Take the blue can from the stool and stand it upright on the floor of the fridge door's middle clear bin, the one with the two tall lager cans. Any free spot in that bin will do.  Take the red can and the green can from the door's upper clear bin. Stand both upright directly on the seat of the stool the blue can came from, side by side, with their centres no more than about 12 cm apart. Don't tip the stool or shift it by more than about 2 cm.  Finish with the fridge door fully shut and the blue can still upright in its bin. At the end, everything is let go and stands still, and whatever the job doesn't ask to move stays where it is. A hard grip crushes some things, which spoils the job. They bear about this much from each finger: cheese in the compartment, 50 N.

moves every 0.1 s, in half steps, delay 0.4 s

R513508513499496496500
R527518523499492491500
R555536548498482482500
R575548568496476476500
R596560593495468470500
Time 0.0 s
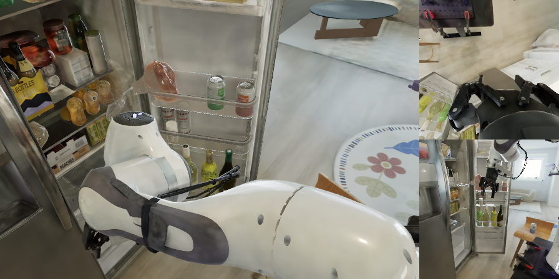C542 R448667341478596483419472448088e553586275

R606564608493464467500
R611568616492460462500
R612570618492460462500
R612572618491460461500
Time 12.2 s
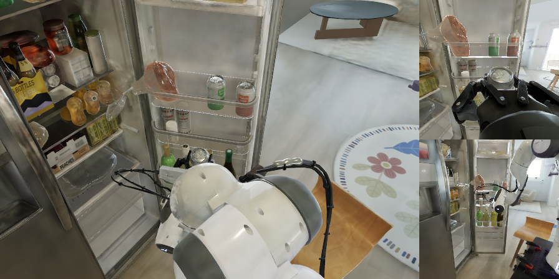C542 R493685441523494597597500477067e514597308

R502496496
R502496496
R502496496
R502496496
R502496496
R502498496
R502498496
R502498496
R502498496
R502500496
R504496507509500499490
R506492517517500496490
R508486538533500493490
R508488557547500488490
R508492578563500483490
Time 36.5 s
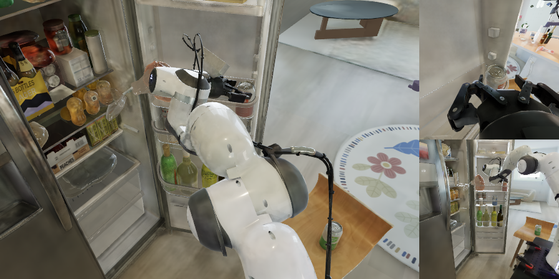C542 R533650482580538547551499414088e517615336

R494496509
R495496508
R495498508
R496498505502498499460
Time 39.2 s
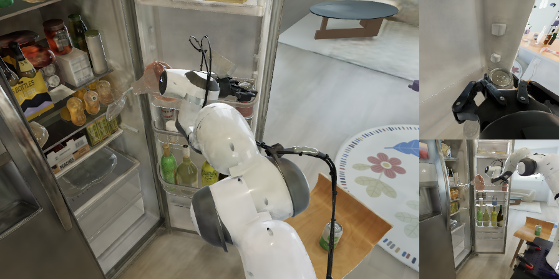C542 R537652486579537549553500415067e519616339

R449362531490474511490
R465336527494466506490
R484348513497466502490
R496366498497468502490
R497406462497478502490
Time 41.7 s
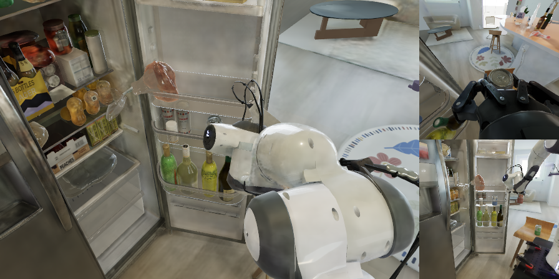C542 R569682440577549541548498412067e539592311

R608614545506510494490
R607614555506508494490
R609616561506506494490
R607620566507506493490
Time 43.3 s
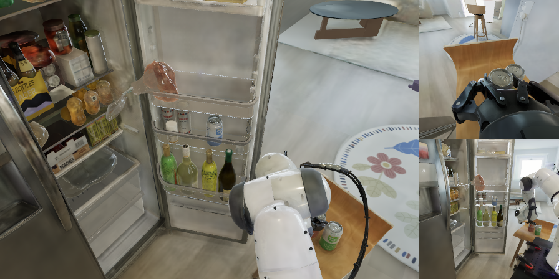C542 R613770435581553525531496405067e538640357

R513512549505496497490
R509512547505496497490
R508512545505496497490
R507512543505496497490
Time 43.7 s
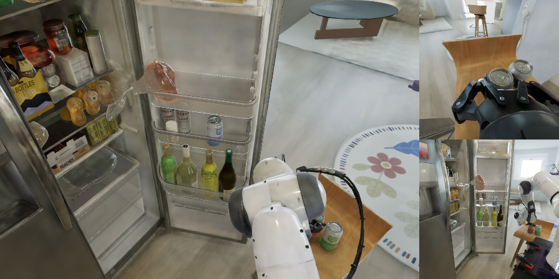C542 R614775437581552526532497405067e538646359

R507512543505496497490
R507512543505496497490
R507512543505496497490
R507512543505496497490
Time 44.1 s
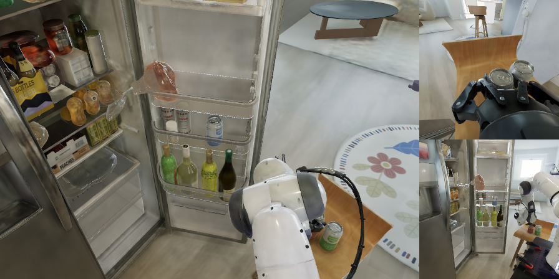C542 R614775437582552526532497405067e538646359

R507512543505496497490
R508510545505496497514
R506510546505496497512
R506508546505496497512
R506504546503496498507
R495490537
R482478531
R456452521
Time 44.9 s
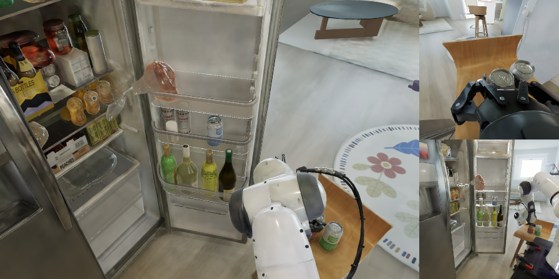C542 R614775438582552526532497405075e538646359

R432428513
R418408503
R417396494
R435408492
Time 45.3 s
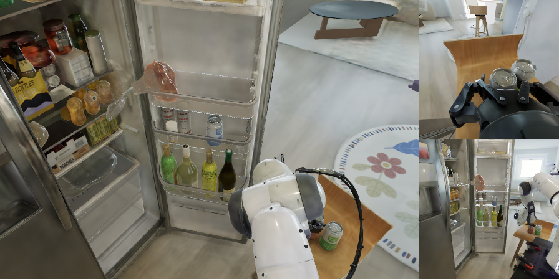C542 R613776438581552527533497406079e537646359

R457424492
R482446498
R499462503
R507472510
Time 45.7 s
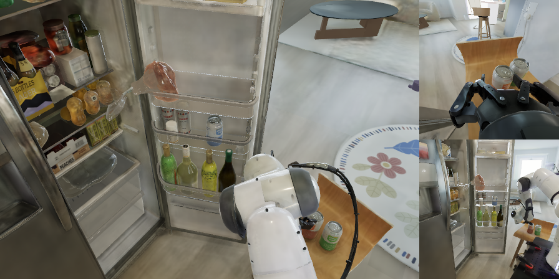C542 R600766438580552529535498406079e532638355

R509476513
R508476519
R508476519
R504478521
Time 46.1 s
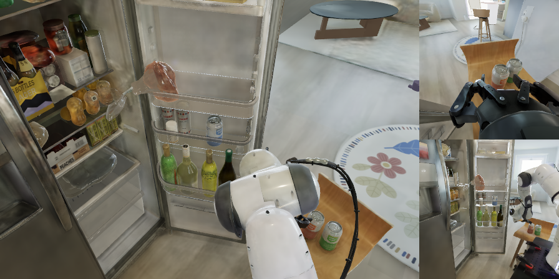C542 R596762435580552529535499406079e530632353

R503486519
R503494515
R503502508
R502506503
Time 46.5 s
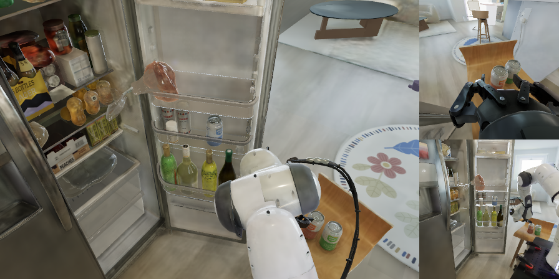C542 R597761435581551528534498406079e530631352

R501506502
R500504500
hold
hold
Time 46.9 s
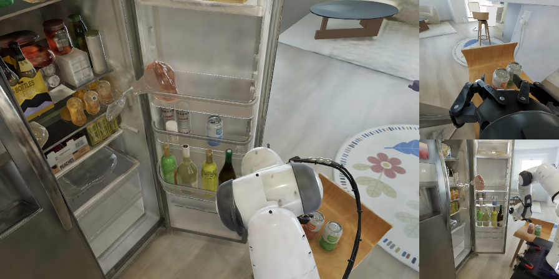C542 R597759437582551528533498406079e531631352

hold
hold
hold
hold
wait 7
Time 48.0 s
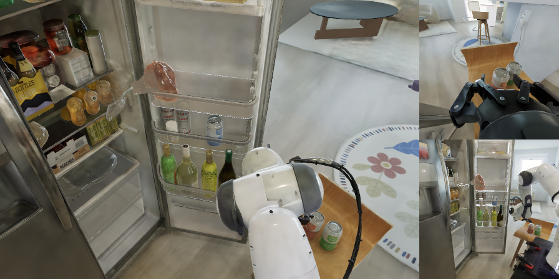C542 R597759437582551528533498406079e531631352

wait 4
R491484501506506506500
R482468502511512510500
R464436500519522521500
R448404498524528530500
R432370494533538540500
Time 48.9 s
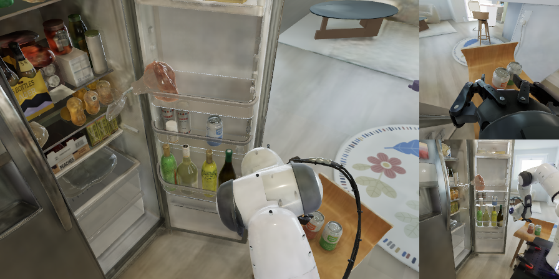C542 R597759437582551528534498406079e531631352

R418350484536544548500
R412338474538546551500
R409334466538548554500
R409336466538548554500
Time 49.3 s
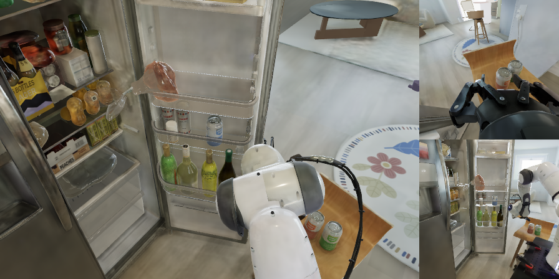C542 R592751441579556524521512403079e531624348

R409340466538548554500
R409344473538550554500
R409348478539550553500
R409348488539550553500
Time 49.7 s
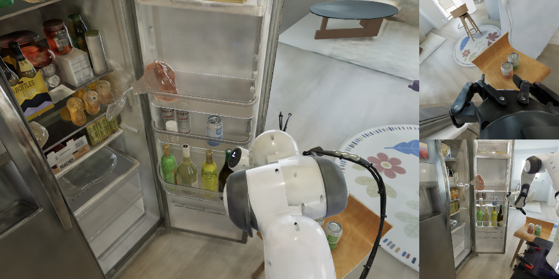C542 R579727443569570520492535407079e535610337

R407350496538548551500
R406350509537548550500
R405348519539548549500
R404352532538548547500
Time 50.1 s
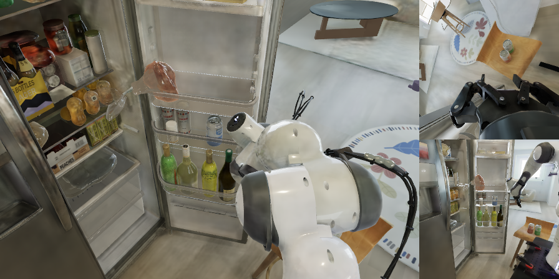C542 R567707444555581520463545419079e539599325

R401354538537548545500
R400360548534548545500
R401364557533546543500
R400370567532544541500
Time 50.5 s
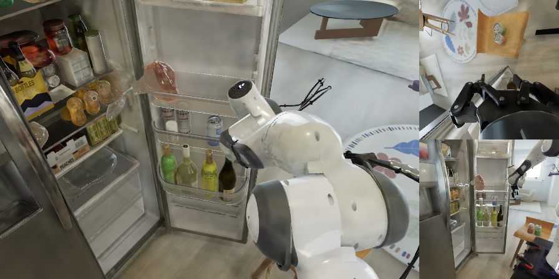C542 R553686447538589527433546442079e541594316

R403374578531542540500
R406388587528540536460
R410402597525538534460
R426440603520530527460
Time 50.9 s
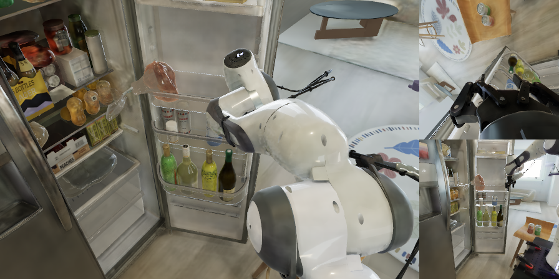C542 R537665455524590537413536468079e540593313

R442472609516524521460
R466520613509518513460
R483556616505512508460
R496576593505508504460
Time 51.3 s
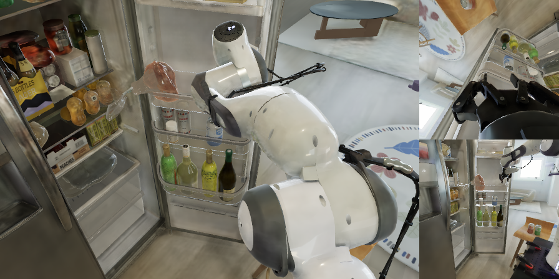C542 R522648466514587547403521490063e537595317

R504584569504504502470
R505566540504502502478
R504542517504502502488
R504514507
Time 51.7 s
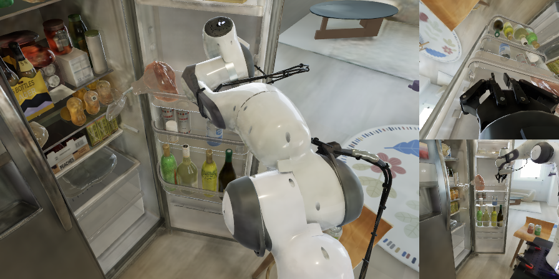C542 R515651479512586550401514499026e532602328

R506498501
R506492498
R508492497
R508492497
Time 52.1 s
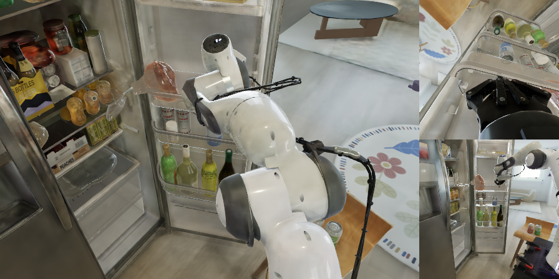C542 R515663485512586550401514500000e530608335

R508492497
R509492496
R508494495
R505496492
R502496492
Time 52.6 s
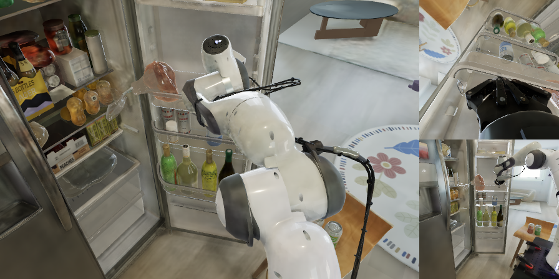C542 R515663486512585551401514501000e530608335

R500498493
R497498495
R496500498
hold
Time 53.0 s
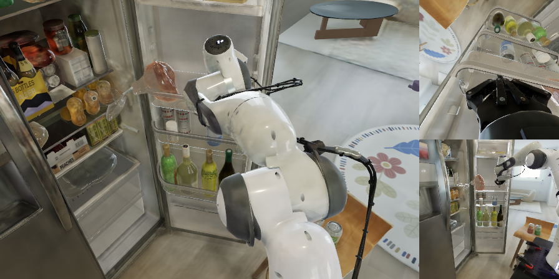C542 R516663486512585551401513501000e531608335

hold
hold
hold
hold
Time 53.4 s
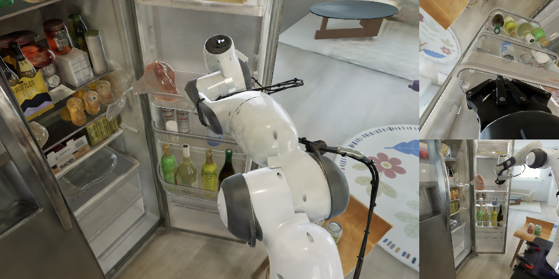C542 R516662485511585551401513501000e531607334

hold
R498500494
R494500487
R485500474500502500500
R477498460500504500500
R467498445500506500500
R460498431500508500500
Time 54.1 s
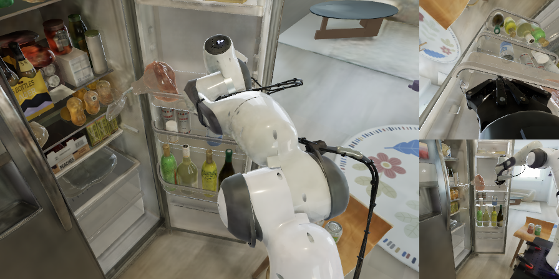C542 R516663485512585551401513501000e531607334

R447506411496510501500
R433512393494510502500
R421518382492512503500
R411522374491512504500
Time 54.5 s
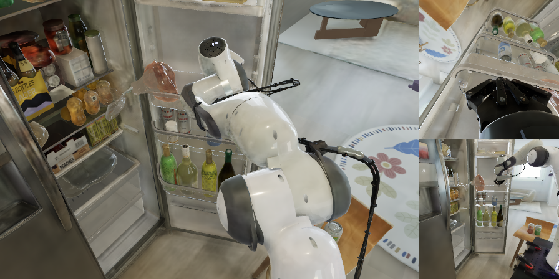C542 R513661482513584553401514503000e531605331

R404526374489512505500
R401528376488512503500
R404528386488512503500
R410528399488512503500
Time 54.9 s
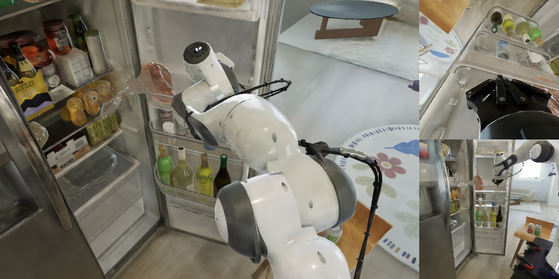C542 R505659474517582555401515508000e529600324

R419522412489512502500
R430516421488510500500
R445486431490508499500
R457456437492508498500
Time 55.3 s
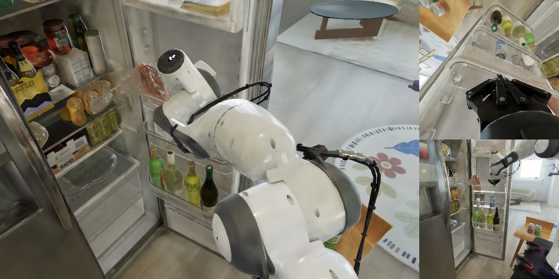C542 R492659461518582554402513513000e528596317

R466434426488502500500
R473422418486498500500
R479436383473490503500
R480456351461482506500
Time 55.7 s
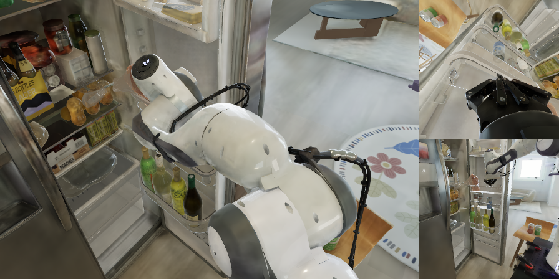C542 R479659450519584550402513515000e527595312

R487476325452476510500
R496490310447472510500
R528508327449478514500
R555522350454482513500
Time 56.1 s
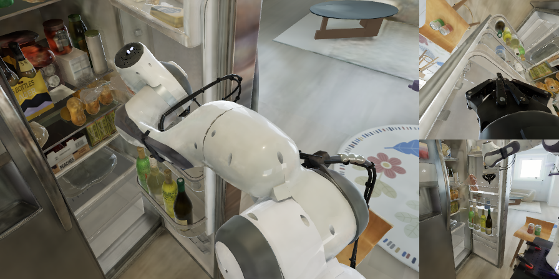C542 R475650438518587545402513513000e529592307

R598544398462494515500
R631560437470502517500
R654572476478510517500
R663578501485516517500
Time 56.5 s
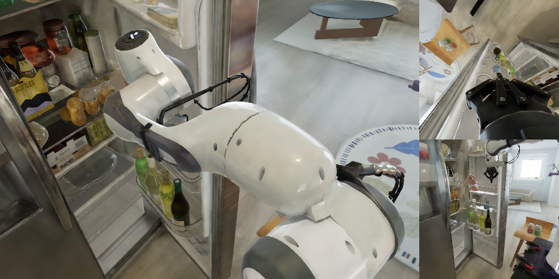C542 R475648413510596525401510501000e537588298

R661578517490518518500
R656578523491520520500
R652576528493520519500
R649574532493522519500
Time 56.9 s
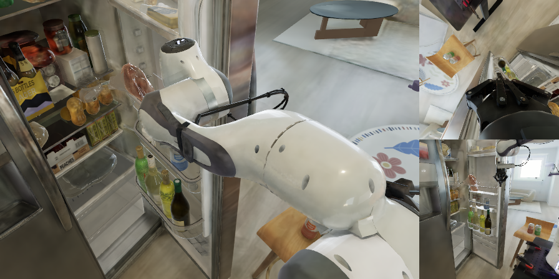C542 R495656405506599511400506503000e546586291

R639582545495524525500
R630592561497528528500
R612610585497534535500
R600624602499538539500
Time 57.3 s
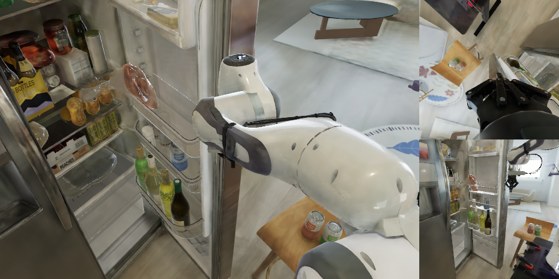C542 R521668409502600507401501515000e551586290

R576632620499540543500
R561634634501542542500
R549636649502542544500
R543640658503544546500
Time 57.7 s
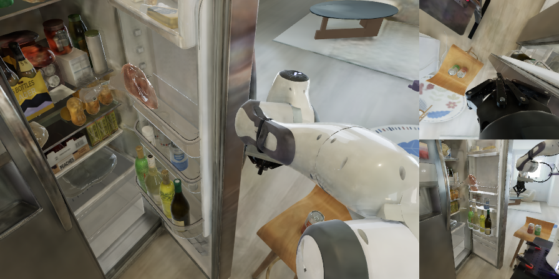C542 R541682415487599505406486531000e552588295

R542644664504544547500
R539646663504544550500
R532630649504538547500
R527614637507532543500
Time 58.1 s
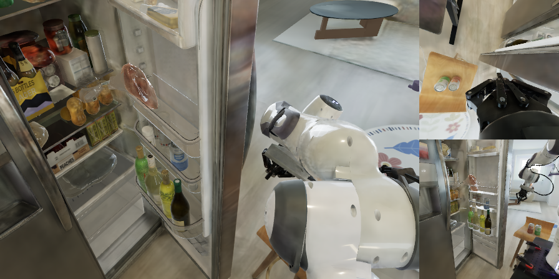C542 R550704430461591512426461555000e547595317

R519580614507522533500
R511552593507514526500
R502522570506506517500
R499504553507502510500
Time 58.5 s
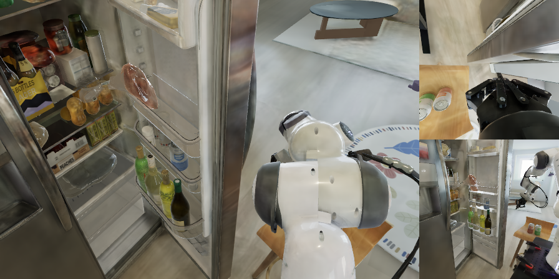C542 R555723445447582523449448569000e546607336

R496494541507500507500
R496490534506498506500
R495492529506498506500
R496494527504500507500
